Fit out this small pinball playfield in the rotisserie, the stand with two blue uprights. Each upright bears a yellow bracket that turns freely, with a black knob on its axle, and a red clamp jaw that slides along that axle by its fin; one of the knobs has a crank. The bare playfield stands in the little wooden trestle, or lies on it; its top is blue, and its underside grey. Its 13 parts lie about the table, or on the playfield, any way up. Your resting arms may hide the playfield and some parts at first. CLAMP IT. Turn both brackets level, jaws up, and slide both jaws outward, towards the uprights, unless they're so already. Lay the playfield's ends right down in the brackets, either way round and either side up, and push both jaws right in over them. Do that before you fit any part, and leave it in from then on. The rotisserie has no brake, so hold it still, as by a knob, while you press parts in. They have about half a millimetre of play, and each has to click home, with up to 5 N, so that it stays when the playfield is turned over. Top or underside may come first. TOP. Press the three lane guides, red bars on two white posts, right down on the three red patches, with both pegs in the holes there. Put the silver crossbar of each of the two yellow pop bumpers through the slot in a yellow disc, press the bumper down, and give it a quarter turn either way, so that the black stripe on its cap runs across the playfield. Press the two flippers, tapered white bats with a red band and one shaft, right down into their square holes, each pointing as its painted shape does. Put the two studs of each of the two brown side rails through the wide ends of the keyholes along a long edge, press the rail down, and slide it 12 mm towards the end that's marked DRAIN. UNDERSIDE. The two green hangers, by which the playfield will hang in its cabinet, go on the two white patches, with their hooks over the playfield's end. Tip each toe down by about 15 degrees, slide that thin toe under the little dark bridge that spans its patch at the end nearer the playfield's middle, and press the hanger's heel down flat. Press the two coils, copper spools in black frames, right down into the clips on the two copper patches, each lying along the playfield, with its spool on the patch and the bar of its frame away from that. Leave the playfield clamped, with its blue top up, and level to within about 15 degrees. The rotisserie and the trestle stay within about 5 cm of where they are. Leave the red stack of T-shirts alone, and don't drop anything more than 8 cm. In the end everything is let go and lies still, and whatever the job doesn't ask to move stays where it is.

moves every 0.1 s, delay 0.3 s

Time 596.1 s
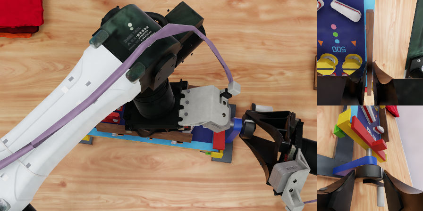C576 R539662278407519531509428569047 L495651273521593470488472405009

hold
L501499501
L501499502
L501499502
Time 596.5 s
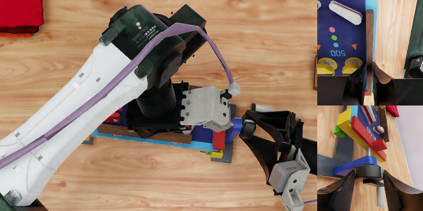C576 R539662278407519531509428569047 L495653273519593467488469406009

L501499501
L501499501
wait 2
L500501500
L500503498500501501493
L499505497
L499507497
L499509496499501502493
L499509496
L499507496
L499507496
L499506496
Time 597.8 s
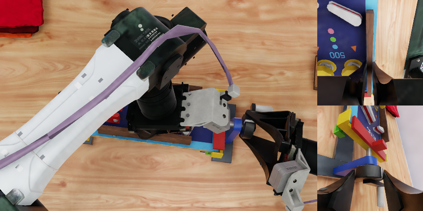C576 R539662278407519531509428569047 L495654272518593467488468406009

L499506496
L499506496
L499506496
L499506497
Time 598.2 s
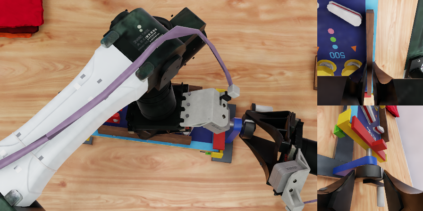C576 R539662278407519531509428569047 L495655272518593467488469406009

L499506497499501503492
L499506497498501503492
L499506497498500503492
L499506497498500503492
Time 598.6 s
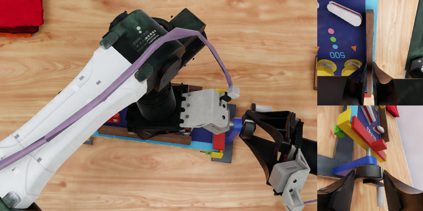C576 R539662278407519531509428569047 L495655272519593468488470406009

L499506497498501503492
L499506497498501503492
L499505495497501502492
L499504494497500502492
L499504493496500502492
L500503491495500502492
L499502489493500502492
L500501488492500502492
L500501488491500502492
L500501487491500502492
L500501487491500503492
L499500486490500503492
L499500486490500503492
L499500486490500503492
L499500486490500503492
L499500486490500503492
L499500486490500503492
L499500486491500503492
L499500487491500503492
L498500487491500503492
L498500487492500503492
L498500487492500503492
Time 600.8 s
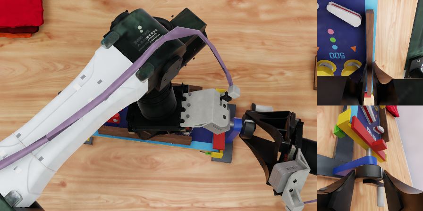C576 R539662278407519531509428569047 L495654272518592467488469406009

L498500487492500503492
L498500488492500503492
L498500487492500503492
L498500487492500503492
L498500488492500503492
L502501490496500500492
L506501493498500498492
L510501496501500496492
L514501499503500494492
L519500499504500492492
L525499499504501490492
L530498499504501488492
L533497499503501487492
L533497500503500487492
L533497500503500487492
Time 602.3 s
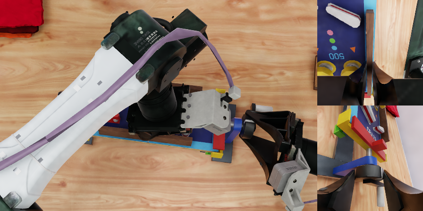C576 R539662278407519531509428569047 L495654272519593467488469406009

L533497500503500487492
L529498500503500489492
L526498499503500490492
L523498499503500492492
L520498499503500494492
L517499499503500496492
L517499499503500496492
L518499500503500495492
L517499500503499495492
L517499500502499495492
L517499499502500495492
L517499499503500495492
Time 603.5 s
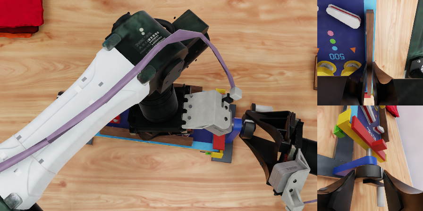C576 R539662278407519531509428569047 L496654272518593468488470406009

L516499500502500495492
L513499500502500495492
L510499501501500496492
L508499501501499496492
L507499501500499497492
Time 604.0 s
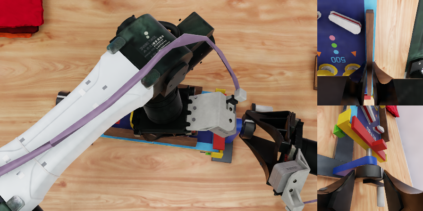C576 R539662278407519531509428569047 L498654271519593469487471405009

L507499500500499497492
L507499501500500497492
L507499501500500497492
L507499501500500497492
L507499501500499497492
L507499500500499497492
L507499501500500497492
L507499500500500497492
L507499501500499497492
L504499501
L502499501501500498492
L500500501501500499492
L497500501501500500492
L497500501501500500517
L498500501501500500517
L498500501501500500516
L493499507503499502500
L487499511504498503500
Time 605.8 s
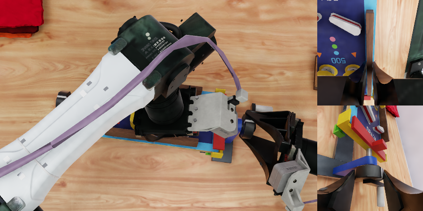C576 R539662278407519531509428569047 L500655269521592467486469406024

L486499512504498503500
L487500511504499503500
L488491511505499502500
L490482513506498501500
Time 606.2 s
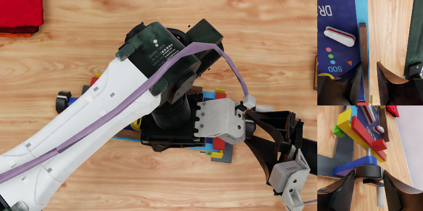C576 R539662278407519531509428569047 L501655269522592467485469406025

L495474515506494499500
L501466518507490497500
L505468519507485497500
L506474517505482498500
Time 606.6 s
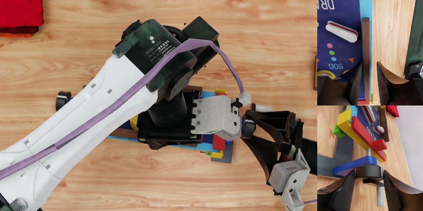C576 R539662278407519531509428569047 L500652271524592470488472405025

L505483515502482499500
L503492511501486501500
L502494511501488501500
L502494511501489501500
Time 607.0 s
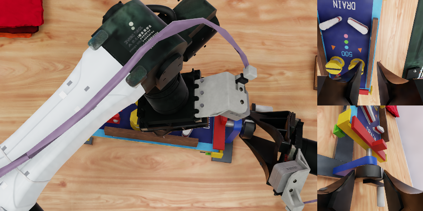C576 R539662278407519531509428569047 L503644275532592478499477403025

L504492512502490500500
L503491512503490499500
L502492511502490500500
L502493511502490500500
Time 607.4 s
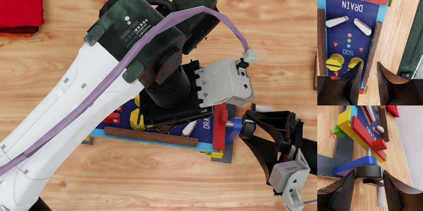C576 R539662278407519531509428569047 L505642277534592481510476403025

L503492512503492499500
L501495510503494500500
L499498508503496501500
R500500500506500500490 L498499508503497501500
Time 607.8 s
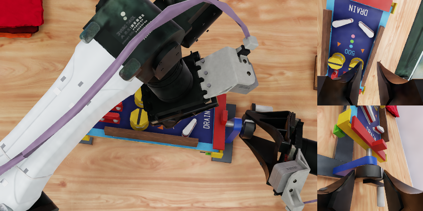C576 R539662278407519531509428569047 L506640278537592483516476404025

R500500500511500499490 L498500508503498501500
R500500500516500498490 L498500508503498501500
R500500500518500497490 L498500508503498501500
R500499501520500497490 L498500507503499501500
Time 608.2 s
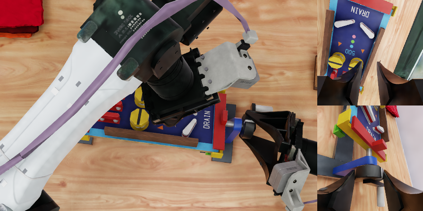C576 R539662278407518532509426566048 L506639278537591484518476405025

R500499501521500496490 L499500506
R500499501516500497490 L501499505
R500499501511501497490 L502500503
R500499501506501498490
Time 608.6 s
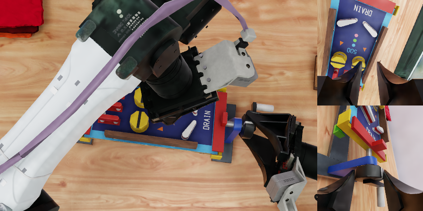C576 R539663278407513534508416554048 L505639279536592486520478405025

R500500500504501498490 L499501498
R500500501504501498490 L499500498
R500500501504501498490 L499500498
R500500501504501498490 L499500498
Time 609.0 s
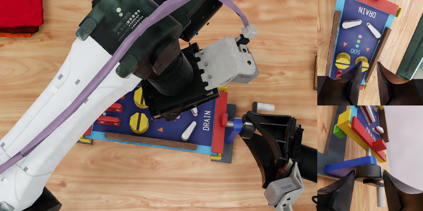C576 R539663278407512535507413549048 L506639281537592487520479404025

R500500501504501498490 L499501498
R500500501503501499490 L499500498
R500500501503500499490 L499500498
R500500502503500499490
hold
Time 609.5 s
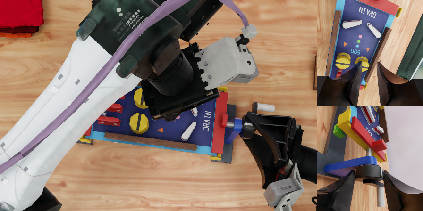C576 R539663278407512535507413549048 L506639280536592487520479404025

hold
hold
hold
R500500501501500499517 L486496504501499499500
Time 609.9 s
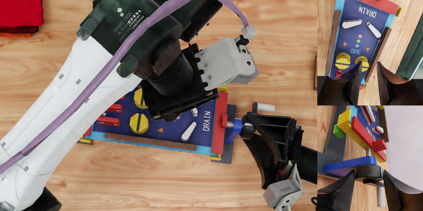C576 R539663278407512535507412547048 L505639280536592487520479404025

R500500501500501499517 L473492508502499498500
R500500501500501499516 L464487512504499497500
R507494502503501499500 L461477516508499493500
R513492501504501499500 L462473515511501492500
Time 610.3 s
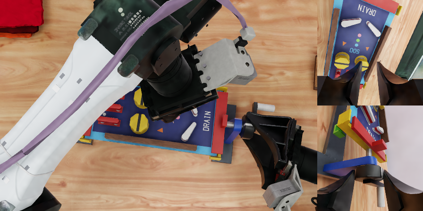C576 R539664277407513534506413549061 L502642279532593483521476405025

R517492499503501500500 L465476510510502493500
R520492497 L466481508509503494500
R520491496 L464485507507503495500
R519491496 L465488506506503495500
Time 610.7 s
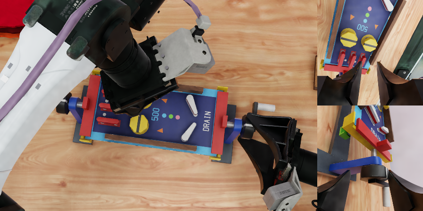C576 R541664276407514535505413549064 L487637283534593488525479406025

R519479505503500501500 L464488503507503495500
R520463517506501501500 L464488498506503495500
R521451524508502501500 L464488495507503495500
R516459519507502501500 L478488498506503495500
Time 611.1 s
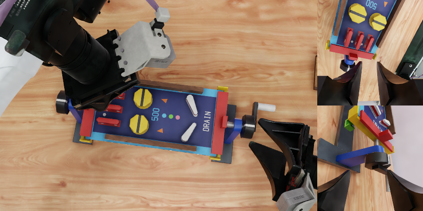C576 R546665273408514535507415552064 L474636284535593491526481405025

R515458514506502501500 L478492496506503495500
R515455511505503501500 L477495494506503496500
R519443515507504501500 L468498489505503496500
R516450513509503500500 L476494494506502496500
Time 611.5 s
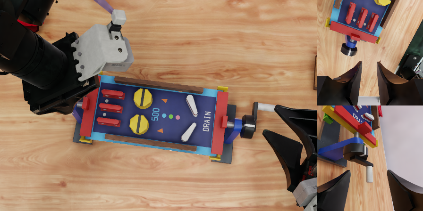C576 R550656278408513538509415551064 L463633282536593494526484405025

R512452512507501501500 L490492500507503495500
R510452512505500501500 L503493503506504496500
R511442516506500500500 L506497503503504496500
R510450514508500499500 L507498503503503497500
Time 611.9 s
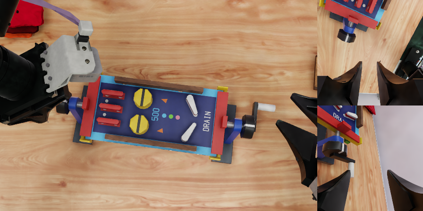C576 R554645281409512541512415551064 L453633279536593497527486405025

R505454514506498499500 L507498503502503497500
R500457515504497499500 L507498502502502497500
R497449519505496498500 L504498502502501498500
R492465505507496497500 L503498502
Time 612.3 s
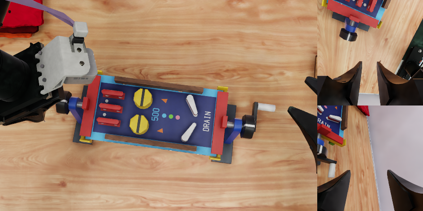C576 R555634285409511540512414551064 L454633279538593497525487404025

R487488488506497497500 L501499500
R486508477505498497500
R490508480505500497500
R494505487507501497500
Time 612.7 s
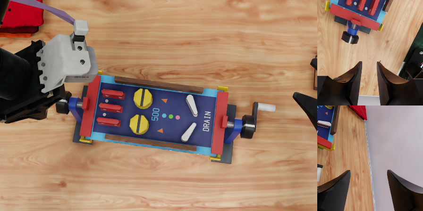C576 R552628286407512535509415552064 L455633280539592498524488404025

R498504494508502497500
R499506495507502497500
R499502497508502496500
R500498499508502496500
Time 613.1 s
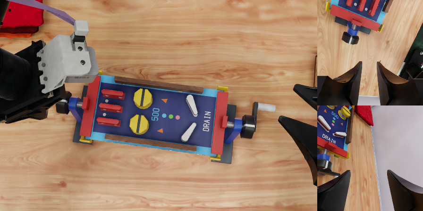C576 R549633279406512533508416553064 L455633280539592498524488404025

R501497501508502496500
R502497502507503497500
R502497502507503497500
R502497502507503497500
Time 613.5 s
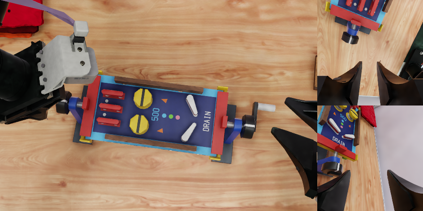C576 R547636275406512533508415553064 L455633280539592498524488404025

R502495502508502496500
R503494505508502496500
R504493506507502497500
R504493506507503497500
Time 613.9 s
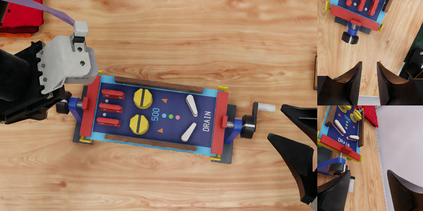C576 R546639273406512533508415553064 L455633280539592498524488404025

R504493506507503497500
R504492506507503497500
R504490508507502497500
R504491507507502497500
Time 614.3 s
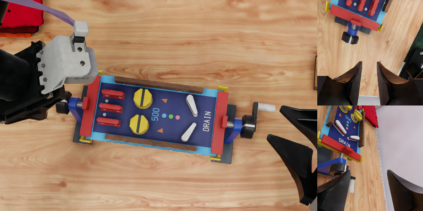C576 R546639273406512533507415553064 L455633280539592498524488404025

R503493506505502498500
R503493505504501498500
R502494503503501499500
R501496502
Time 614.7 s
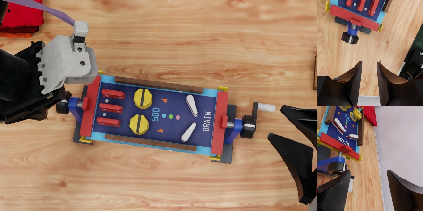C576 R547638274407513534507413549064 L455633280539592498524488404025

R501496501
R500497501
R500497501
hold
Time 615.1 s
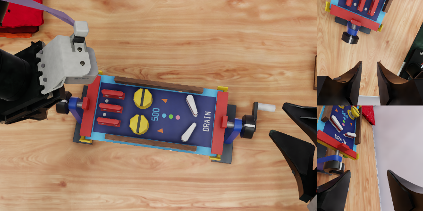C576 R547638275407513535506412547064 L455633280539592498524488404025

hold
hold
hold
hold
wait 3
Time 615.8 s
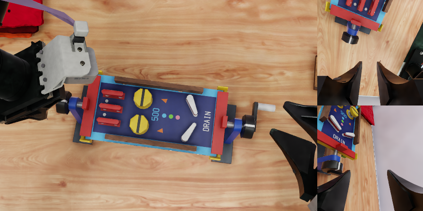C576 R547637275407512535506412547064 L455633280539592498524488404025

hold
hold
hold
hold
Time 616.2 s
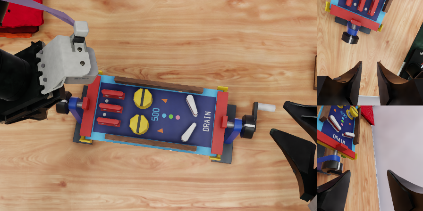C576 R547637275407512535506412547064 L455633280539592498524488404025

hold
hold
hold
hold
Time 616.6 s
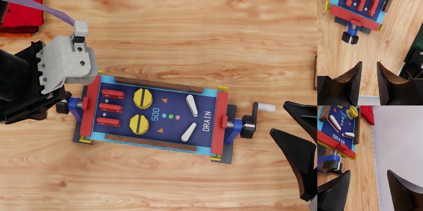C576 R547637275407512535506412547064 L455633280539592498524488404025

done
